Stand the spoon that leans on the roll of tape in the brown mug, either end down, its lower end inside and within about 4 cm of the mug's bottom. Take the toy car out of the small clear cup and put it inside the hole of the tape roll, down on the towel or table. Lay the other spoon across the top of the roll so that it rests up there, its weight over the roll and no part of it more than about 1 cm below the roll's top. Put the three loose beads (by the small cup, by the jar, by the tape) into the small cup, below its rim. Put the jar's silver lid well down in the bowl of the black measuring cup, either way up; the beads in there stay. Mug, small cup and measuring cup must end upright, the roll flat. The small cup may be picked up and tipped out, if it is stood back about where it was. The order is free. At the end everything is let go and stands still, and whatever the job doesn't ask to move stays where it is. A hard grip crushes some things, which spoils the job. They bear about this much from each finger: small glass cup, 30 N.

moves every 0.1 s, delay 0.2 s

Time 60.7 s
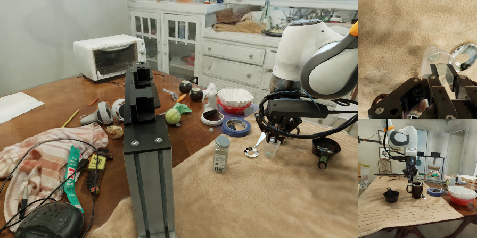C531 R573609395500600507401499512019e635464332

R503499498
R502500498
R502500499
hold
hold
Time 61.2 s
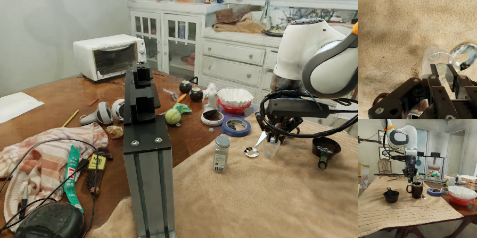C531 R573608394500600507401499512019e635464331

hold
R500500500500500499514
R500500500500500499505
R500500500500500499505
hold
hold
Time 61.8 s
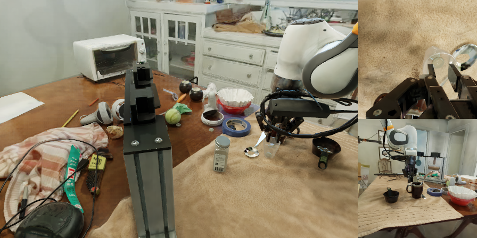C531 R573608394500600507401499512025e635464331

hold
hold
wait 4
R494486505
R490473509
R479477519500500500513
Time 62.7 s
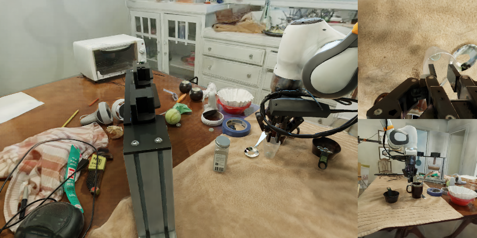C531 R573608394501600507401500512024e635464331

R471486526500500501513
R466499528500500501511
R463511531
R460519533
R459522535
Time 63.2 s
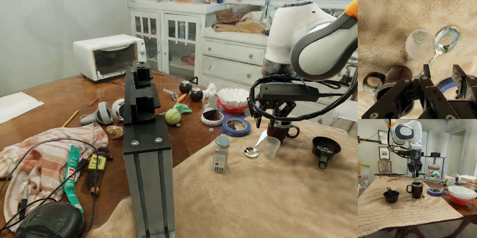C531 R566599402500600509401499512037e635464331

R458523536
R457522537
R458522537
R457521537
R457521537
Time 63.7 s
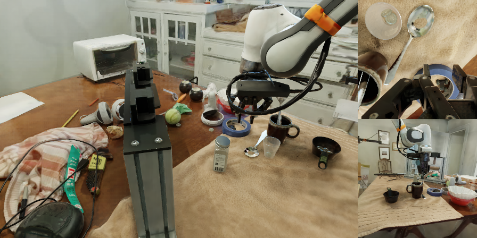C531 R554602413500600509401499511038e625470341

R458521537
R458523537
R457525537499501500500
R459526535
R468535528
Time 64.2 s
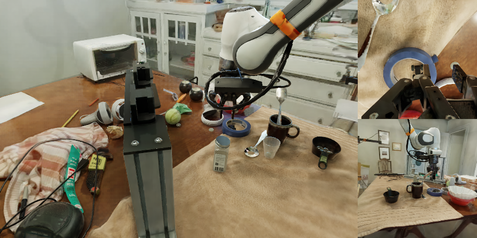C531 R541605425501600509401500512038e616479350

R477541521
R485543515
R489541512
R491533510
R492528508
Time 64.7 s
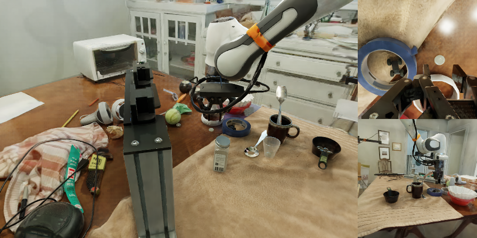C531 R533613432502600508401501512038e609489356

R493524507
R493523506
R493520506
R493520506
R494521506
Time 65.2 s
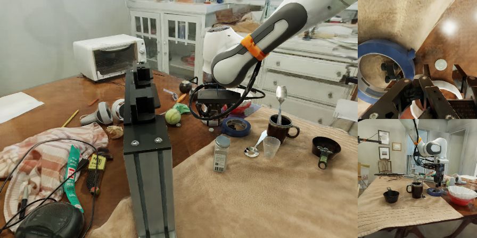C531 R532619433503600507401502512038e606493359

R494519506
R495519505
R495518504
R495517503
R496517503
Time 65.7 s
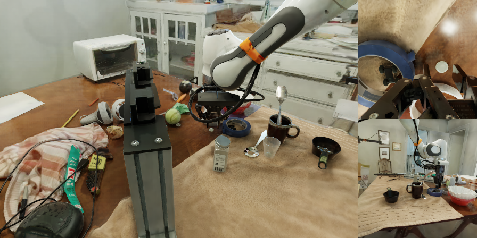C531 R532621433503600507401502512038e606495359

R496516503
R496515503
R496514503
R496514503
R497513502
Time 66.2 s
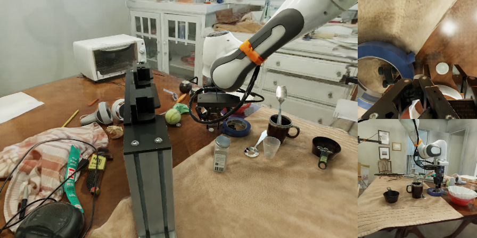C531 R532622434503600507401502512038e605495360

R498509501
R499504501
R499500500
hold
hold
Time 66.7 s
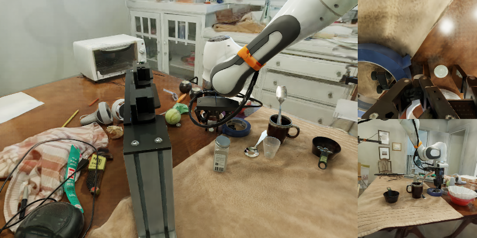C531 R531625434501600508401500513038e604497360

R500500500500499500462
R500500500500499500462
R501500500500499500465
R501501499500500500474
R501501499500500500482
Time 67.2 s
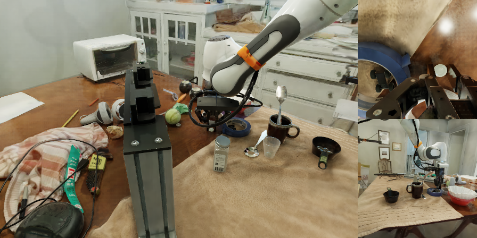C531 R531625434501600509401500512021e604497360

R501501499500500500482
R501501499500500500482
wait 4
R501480496500501500490
R501460494499502500490
R510449485499503500490
R521442475499504499490
R534451465498505498490
R544462457498506498490
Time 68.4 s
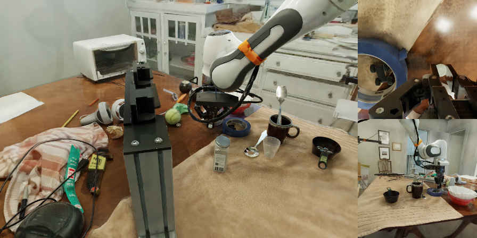C531 R530619435499600509401498512018e606494358

R548473455498507498490
R549479455498507498490
R547480456499507499490
R544481458500506500490
R543480458501506500490
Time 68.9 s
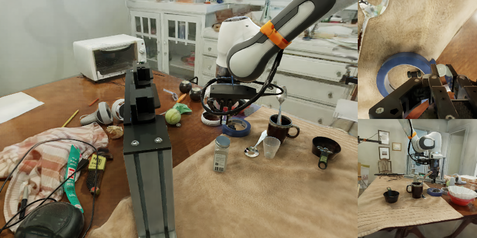C531 R541611425501600507401500516018e613482351

R543479458501507501490
R541479459501507501490
R542479459501506501490
R542479459501506501490
R541480461501506501490
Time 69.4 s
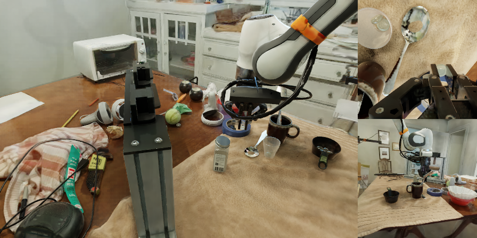C531 R555608411502600506402501521018e622472342

R539483463501506501490
R534486467501505501490
R529489471502505500490
R524490476502504500490
R517491483502504500490
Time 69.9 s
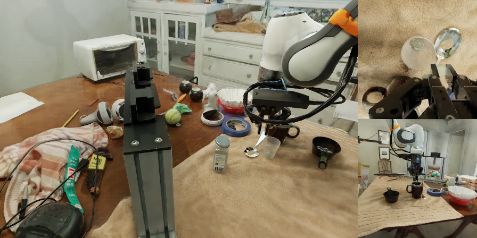C531 R568605400502600505403501526018e632465334

R512495490502503500490
R508498495502502500490
R505501498502502500490
R504501499
R502502500
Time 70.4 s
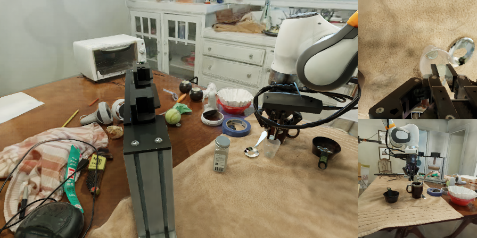C531 R573606395502600504404500528018e635464330

R502504500
R501504501
R501505501
R501504501
R501502501
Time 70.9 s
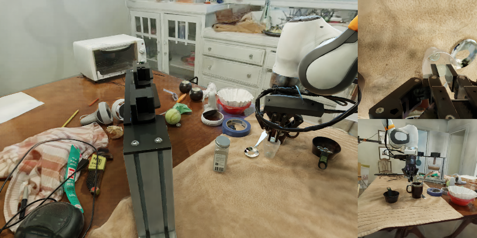C531 R573608394501600505404500528018e635464331

R500501501
R500499502
R500498502
R500498502
R500498502
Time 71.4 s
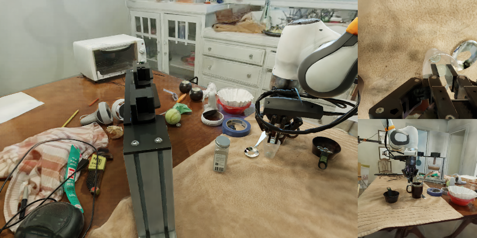C531 R573609394501600504404500528018e634464331

R500498502
R500498501
hold
hold
hold
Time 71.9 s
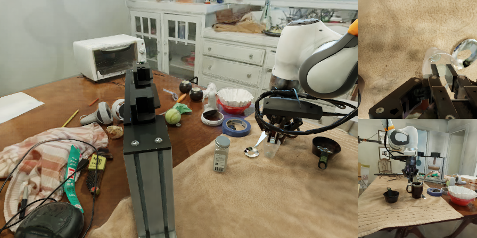C531 R573609394502600506404500529018e634464331

hold
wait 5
R500499500500500500514
R501499500500500500505
R501500500500500500505
hold
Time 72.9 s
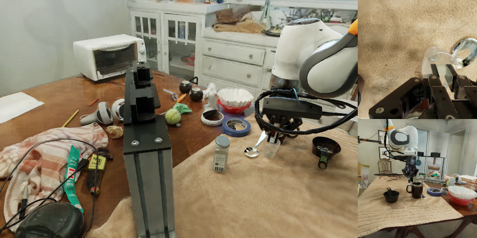C531 R573609395502600506404500529021e634464331

hold
hold
hold
hold
hold
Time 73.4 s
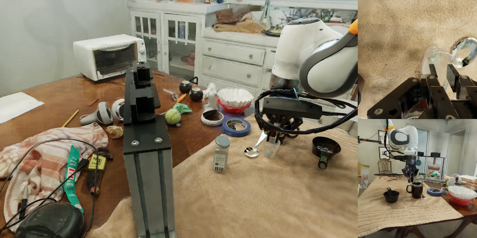C531 R573608395502600506404500530022e634464331

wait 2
R500488502499503499500
R499475505497507497500
R495482517495513496500
R490491527493517495500
R486506534492518495500
R484518535491517494500
R484525532491515494500
R486530525492512495500
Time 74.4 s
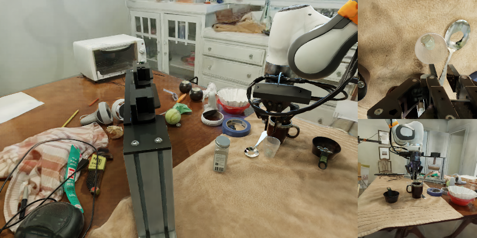C531 R573602400505600503409504541022e634464332

R488530517493510497500
R490527511494508498500
R492523507494506498500
R493518506495505499500
R493515505495505499500
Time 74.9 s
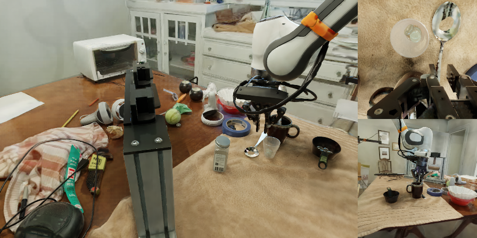C531 R570610409510599497416510553022e625471342

R494513504496504499500
R496512501496504499500
R497513498496503500500
R497512497496503500500
R497510497496502500500
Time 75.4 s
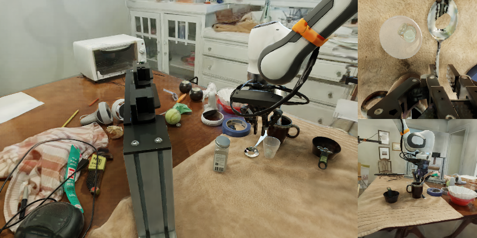C531 R570614411511599495417512555022e622473344

R496508498497502500500
R496507499497502500500
R496506499497502501500
R496506499497502501500
R496506499497502500500
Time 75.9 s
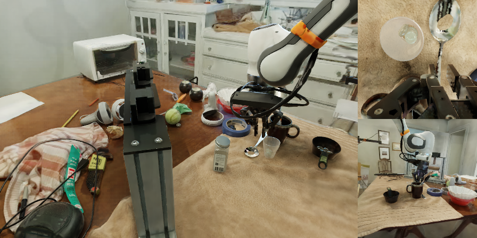C531 R570615410512599494417513555022e621474345

R496505500
R497503500
R498501500
hold
R501498499
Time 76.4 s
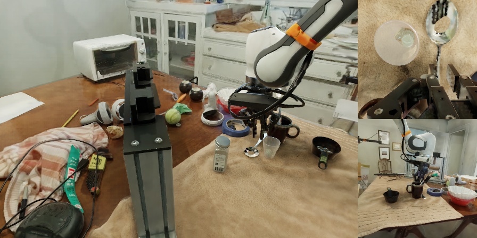C531 R569617410512599492419514557022e620475346

R501498499
R501498499
R501498499
R501498499
R501498499
R501498499
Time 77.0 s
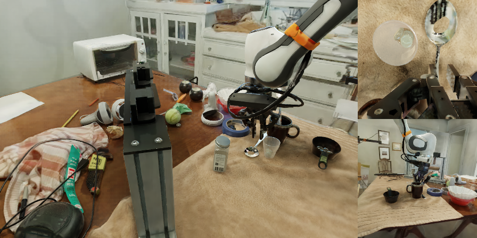C531 R569617410512599491419515556022e620475347

R501498499
R501498499
R501498499
R501498499
R501498499
R501499499
R501499498
R501500498
R501500498
R501501498
